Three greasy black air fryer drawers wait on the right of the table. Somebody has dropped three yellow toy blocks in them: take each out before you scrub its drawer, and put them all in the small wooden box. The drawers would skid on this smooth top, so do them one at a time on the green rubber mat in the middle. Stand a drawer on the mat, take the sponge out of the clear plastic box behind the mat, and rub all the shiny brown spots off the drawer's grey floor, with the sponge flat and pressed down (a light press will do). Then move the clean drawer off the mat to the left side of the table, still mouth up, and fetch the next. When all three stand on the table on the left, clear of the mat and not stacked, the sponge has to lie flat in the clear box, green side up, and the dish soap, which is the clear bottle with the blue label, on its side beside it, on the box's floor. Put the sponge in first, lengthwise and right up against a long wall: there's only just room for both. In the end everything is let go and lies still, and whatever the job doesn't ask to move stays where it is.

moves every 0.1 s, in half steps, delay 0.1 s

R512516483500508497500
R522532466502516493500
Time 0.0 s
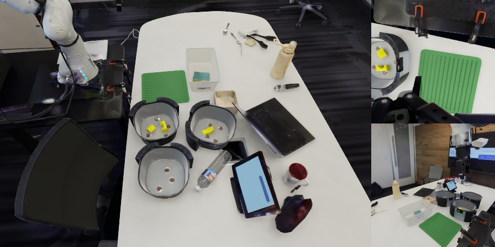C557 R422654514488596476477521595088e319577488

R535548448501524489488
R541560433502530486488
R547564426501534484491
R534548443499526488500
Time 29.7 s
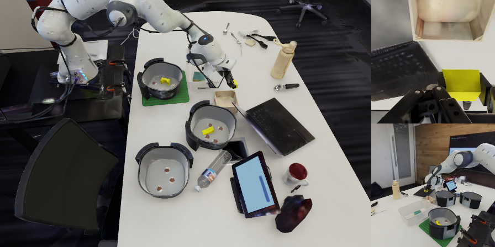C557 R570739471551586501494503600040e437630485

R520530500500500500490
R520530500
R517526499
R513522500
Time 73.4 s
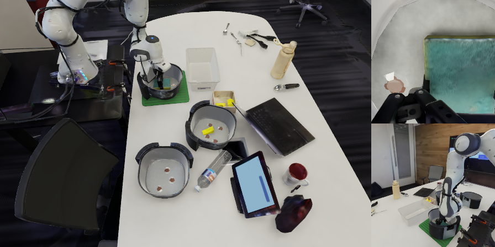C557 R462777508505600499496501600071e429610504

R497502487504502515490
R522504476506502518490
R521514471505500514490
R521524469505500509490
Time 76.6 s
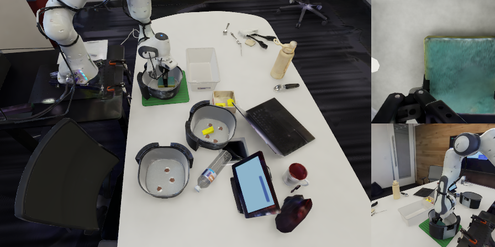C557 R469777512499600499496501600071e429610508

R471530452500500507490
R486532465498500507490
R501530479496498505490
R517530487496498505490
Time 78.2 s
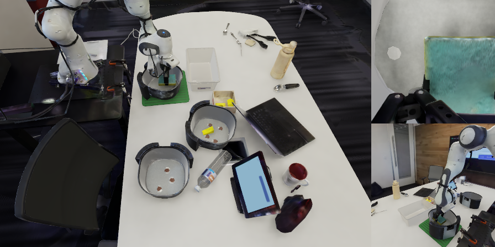C557 R471762507499600501498499600071e422599502

R469356499
R483346508
R485378507
R481414502
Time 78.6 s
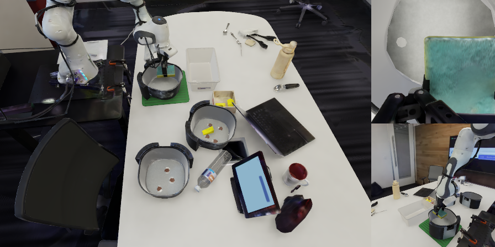C557 R471747509501600502496498600071e412587501

R472454494
R470482488495504504490
R473492488495504504490
R477492490495504504490
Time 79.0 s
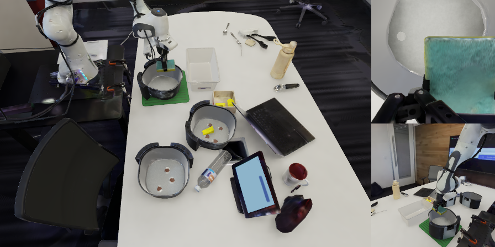C557 R471740509501600502495498600071e405582500

R484490492
R490488497
R496488498
R498492501
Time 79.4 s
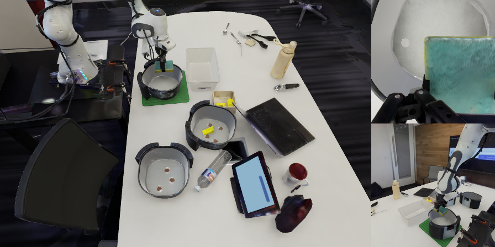C557 R468739508500600500497500600071e404581500

hold
hold
R502504499
R502504499
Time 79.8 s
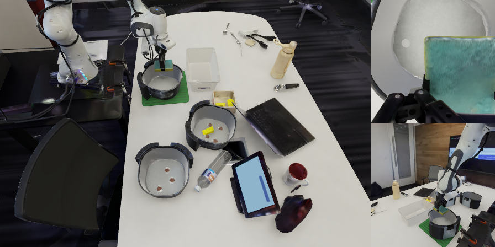C557 R468738508500600500497500600071e403581500

R503504500
R503504500
R503504500
R503504500
R503504500
R503504500
R495534494
R489562489
R487588483
R491580485
R497586490
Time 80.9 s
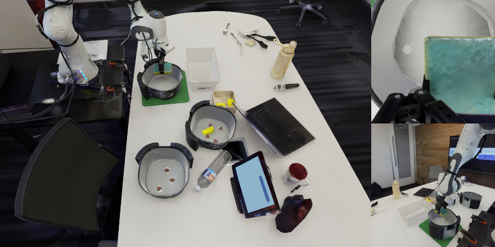C557 R466745507498600499498501600071e407584501

R504590495
R512598499506496498490
R514582502506496498490
R516588501506498498490
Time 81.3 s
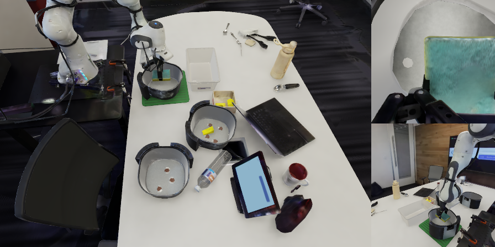C557 R463758505497600499498501600071e417593501

R517592499
R516600501506498498490
R515584503
R515572503
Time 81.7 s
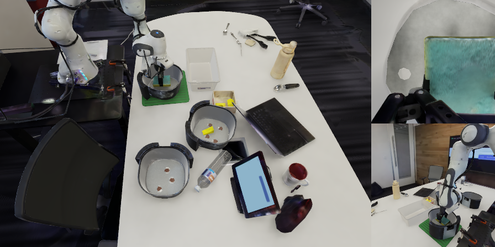C557 R463768504497600500498500600071e424601500

R518560504
R519540505
R518524507
R517524502
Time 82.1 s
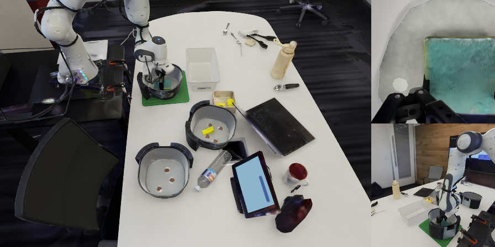C557 R463776504496600500498500600071e429608500

R514530499
R514526482
R516524468
R517522454
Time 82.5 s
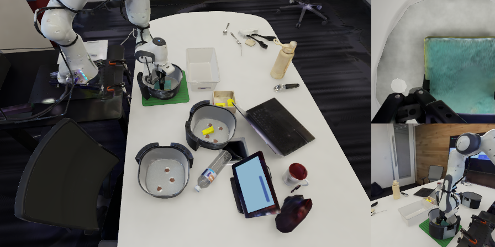C557 R464777504496600501498499600071e430609499

R516522442
R514524436
R511524433
R508524445
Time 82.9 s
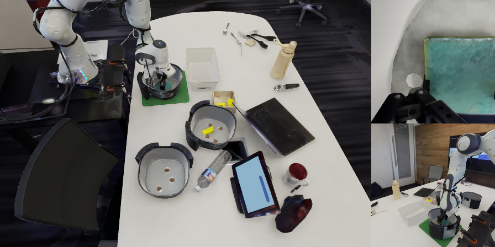C557 R465777499497600502498498600071e430609495

R504524456
R502526466
R500526474
R496488505
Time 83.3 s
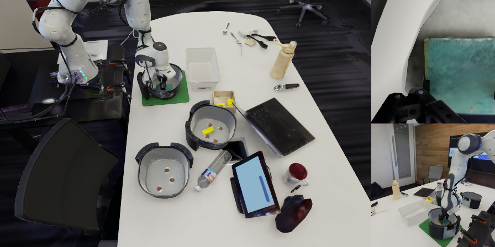C557 R466777495497600502498498600071e430609492

R494450532
R493410553
R490372569
R489344564498500497490
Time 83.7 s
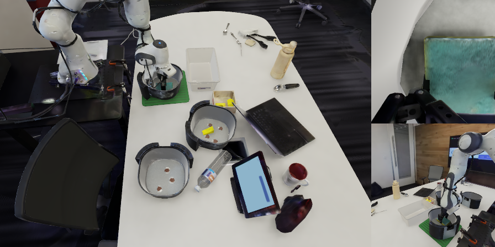C557 R467773498498600502496498600071e427606494

R489328551496502495490
R495324536496504495490
R501326527
R497372515
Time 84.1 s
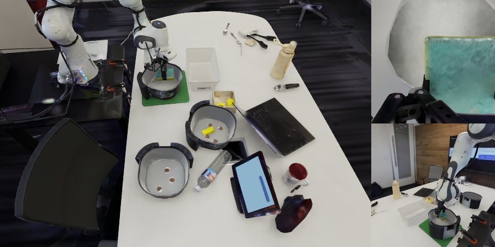C557 R469752507500600500494500600071e415590500

R489420506
R483462498
R482490496
R486498498
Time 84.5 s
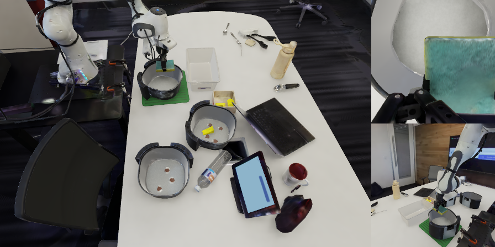C557 R469739508501600500495500600071e404581500

R491496502
R495494504
R500494503
R500494503
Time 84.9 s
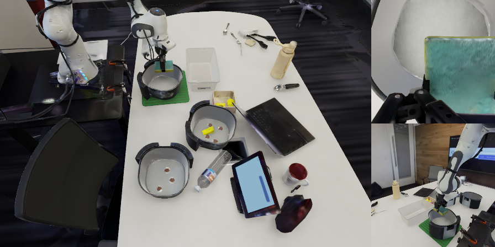C557 R468740508500600500496500600071e404581500

R500494500
R500496500
hold
hold
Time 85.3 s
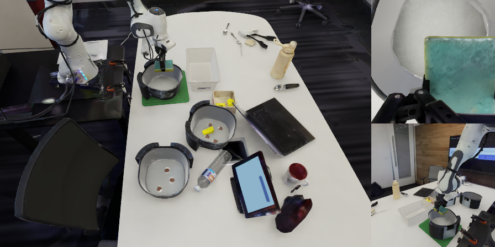C557 R468739508501600500497500600071e403581500

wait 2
R528502506
R555502513
R583504519
R602510525
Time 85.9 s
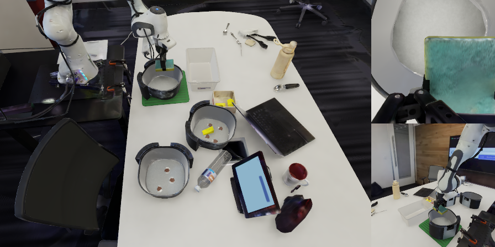C557 R471738509501600500497500600071e403581500

R611518526
R591526520
R591530520
R596532522
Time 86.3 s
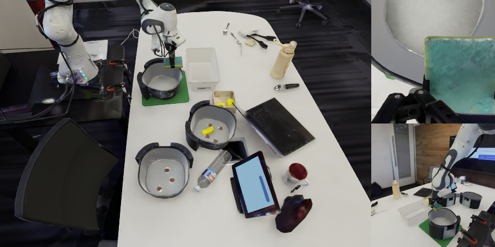C557 R485736513502600501496499600071e408585502

R605528525
R591528523
R594528524
R597530524
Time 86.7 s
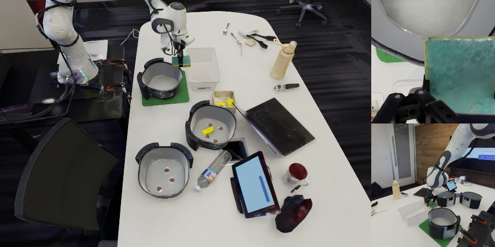C557 R495736515502600501496499600071e413589503

R605530525
R591530520
R594538521
R596544522
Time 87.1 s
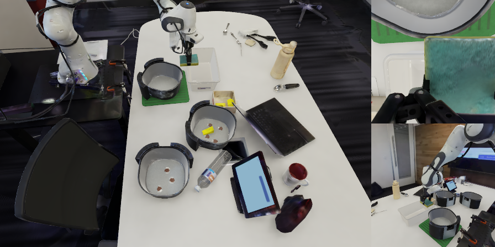C557 R507737518502600501495499600071e418595504

R604548523
R589546520
R575570515
R563592512
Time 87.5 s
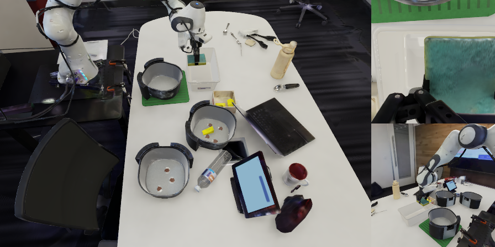C557 R518739521502600501495499600071e424603506

R557610512
R545596509
R535602506
R526606505
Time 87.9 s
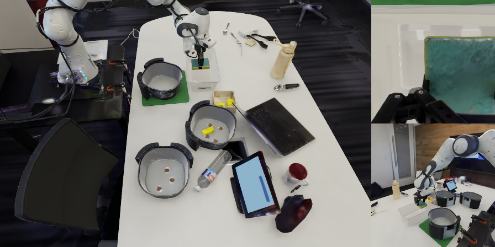C557 R524749522501600500495500600071e430613507

R521614504
R518602504
R520608503
R520612503
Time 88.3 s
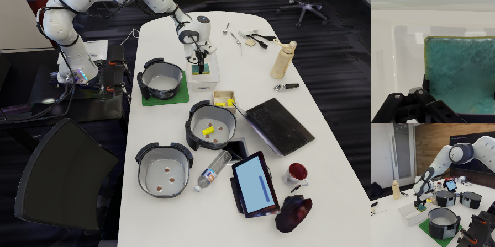C557 R524760523499600499495501600071e434622508

R518606501
R518606501
R517602502
R518580501
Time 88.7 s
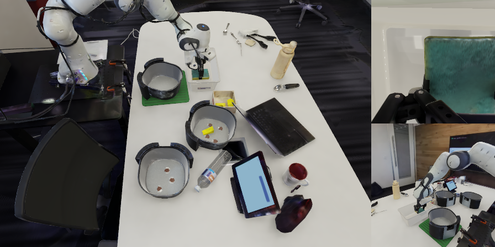C557 R524772523499600499495501600071e436630509

R517558502
R516540501
R514530499
R512526499
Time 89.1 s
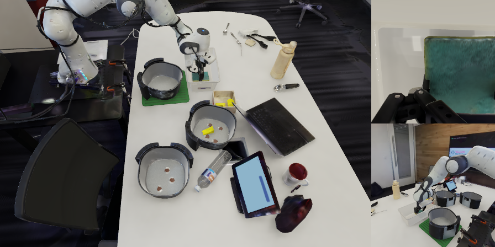C557 R525777523500600499494501600071e437636509

R509528498
R506528498503504500517
R505522496502502499517
R504512499500500500517
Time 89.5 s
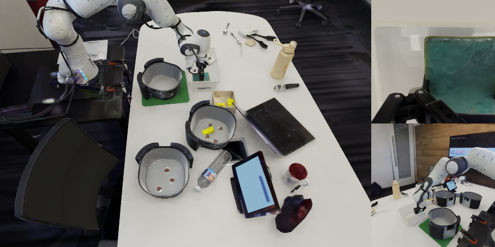C557 R526780523500600500497500600073e438638508

R503502500499498498512
R501496502
R498494501
R497496500
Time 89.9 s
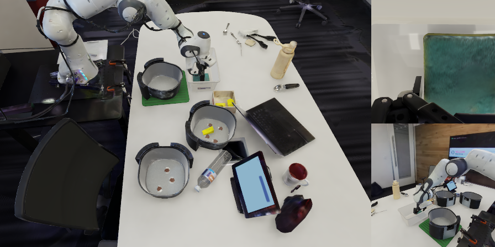C557 R527781523501600501497499600088e438640508

R496496498
R496496498
R496496498
R496496498
R496496498
R496472498
R496448498
R493416498
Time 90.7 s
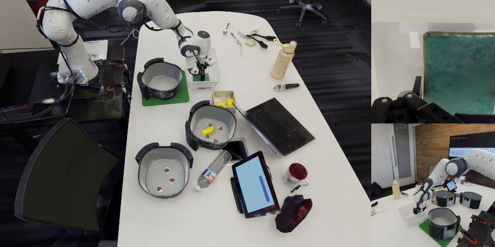C557 R528779523501600500496500600088e438638507

R489392496
R482366496
R475348494498500507500
R459340486499502508500
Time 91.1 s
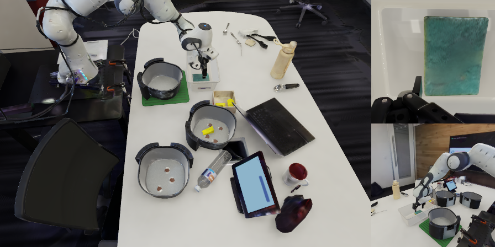C557 R531766524503600501496499600088e436629507

R444340480500504507500
R420376465500508507493
R402410452502510506493
R389440444502512506495
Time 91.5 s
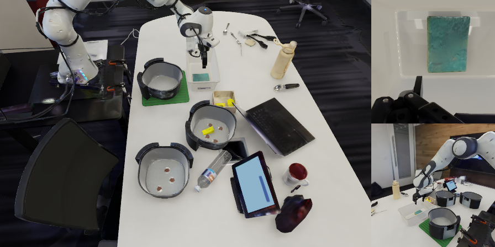C557 R528745522503600501498499600083e430612505

R386466441505512504495
R388480443506514501495
R389486444507514500495
R414488460507512500500
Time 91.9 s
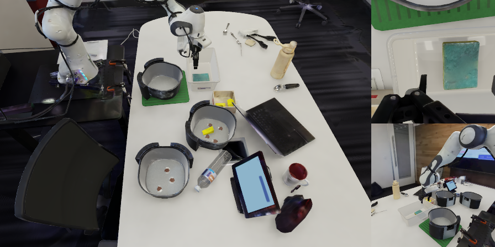C557 R515740513501600501503499600076e424601502

R416486464509512498494
R418484462509512498494
R410486458510512497494
R426486466509508498500
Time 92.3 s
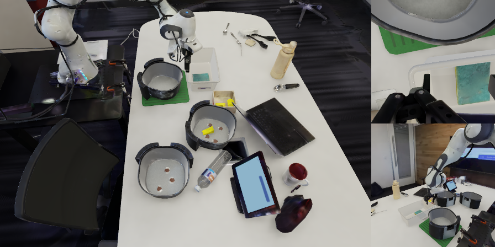C557 R503740507502600503510497599069e419594498

R425484465510506497495
R422484461510508497495
R414484458510508497495
R430484465509506498500
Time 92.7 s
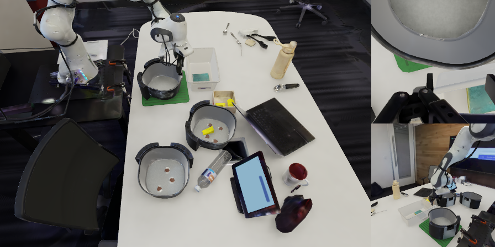C557 R493740501502600505516494599064e415589495

R429484464509506498494
R428482462508508497494
R419484457509510495495
R435484464508506497500
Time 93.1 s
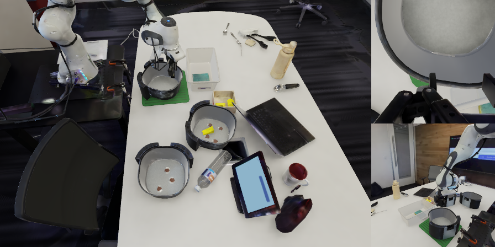C557 R483740495502600508521492597058e410586491

R431484463508506497494
R430484458508508497494
R422486454508510497495
R437486460506506495500
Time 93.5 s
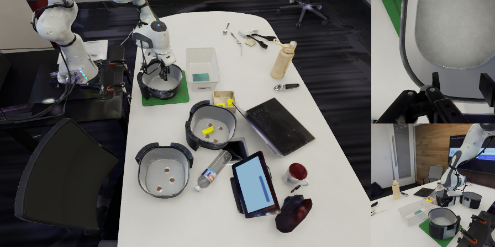C557 R473740489503599511526489596051e406582487

R438486462506506495495
R443488466506506495495
R444488467505506496500
R450490468504504495500
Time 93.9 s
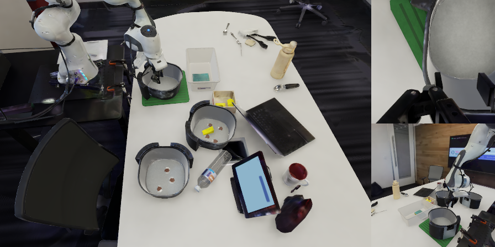C557 R463740483503599513530486594046e402580483

R458490472502504496500
R473488481
R479492486
R486494488502500496500
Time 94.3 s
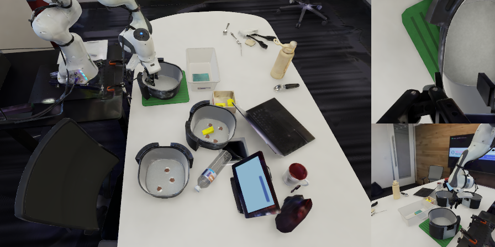C557 R457740479504599514533486593046e399579481

R486496488
R486498485502502496500
R486500485
R486500485
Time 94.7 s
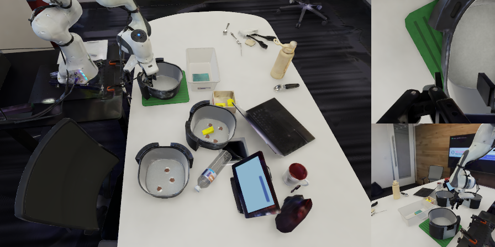C557 R454741478504599515534485593046e399579480

R489500489
R495498491
R500498493
R502496496
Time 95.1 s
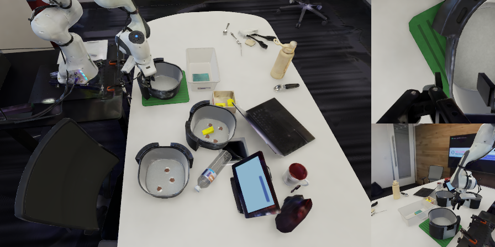C557 R452741477504599515535485593046e398579479

R502496496
R502496496
R502496496
R502498496
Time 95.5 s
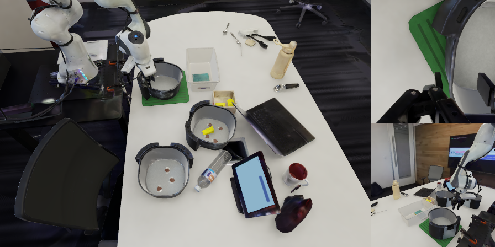C557 R452741477505599515534484593046e398578479

hold
hold
hold
hold
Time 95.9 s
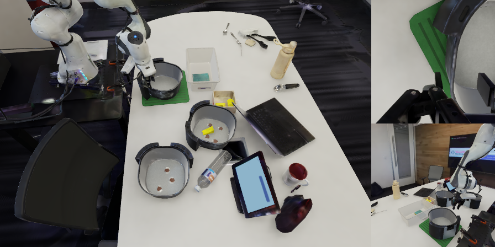C557 R453741476506599515534484593046e398579478

R501518504502502499500
R500536507502506499500
R499566511
R498594514
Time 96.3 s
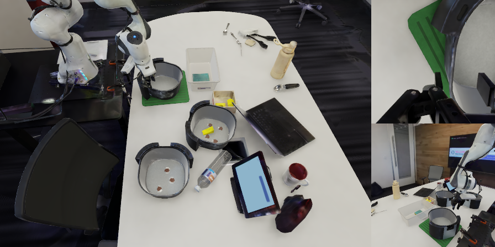C557 R453742477507599515535484592046e400580477

R501590514502504503500
R509600515
R518606517
R520586513
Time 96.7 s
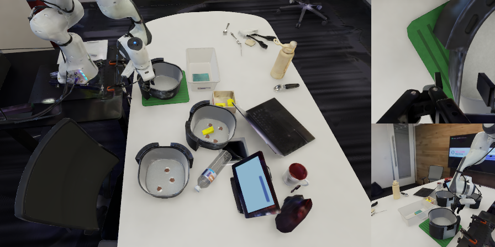C557 R451753479506599514536484592046e409588471

R519580511
R517574509
R516554508
R515540506
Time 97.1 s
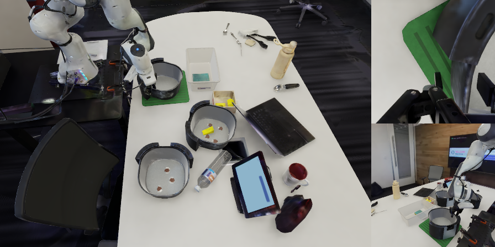C557 R452762480506599515537484592046e415596466

R514528505
R512520503
R510516503
R507516502
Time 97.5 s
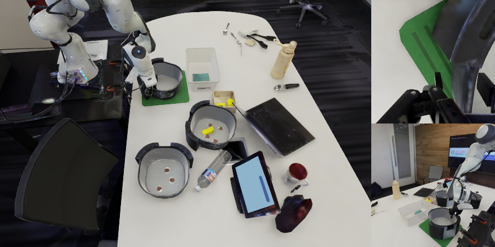C557 R453763480506599515537484591046e417598465

R507516502500498500460
R504512502500498500460
R503508500500500500460
R500504497500500500466
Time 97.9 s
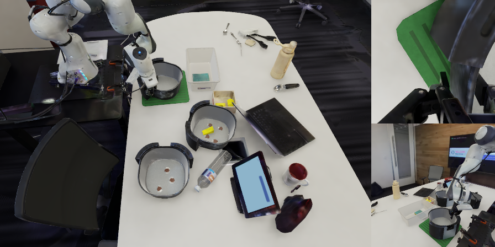C557 R453765481506599515537483591029e418600464

R500500497500500500476
R498498497500500500486
R499498498500500500494
R499498498500500500494
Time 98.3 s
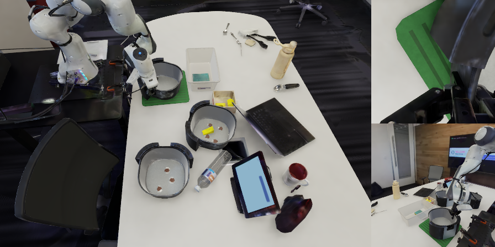C557 R454766481506599516536483592006e418601464

R499498498500500500494
hold
R499498498
R499498498
R499498498
R498472497
R498448497
R498428497
R498408501
R497416510
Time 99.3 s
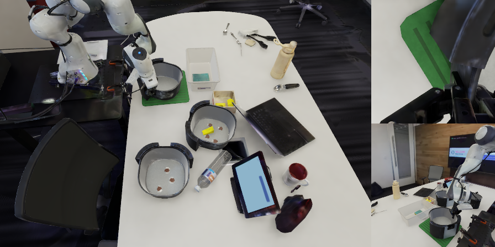C557 R454764479507599515536484592006e417599465

R497428515
R495446519
R493460520
R493468520
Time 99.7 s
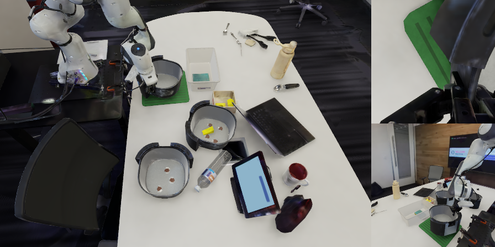C557 R454758478507599515536484592006e413593468

R496470521
R501472514
R506474508
R507480500
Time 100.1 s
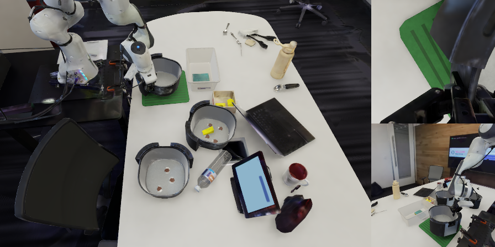C557 R453756481506599516536483592006e412591469

R505488496
R502498496
R500504497
R502508499
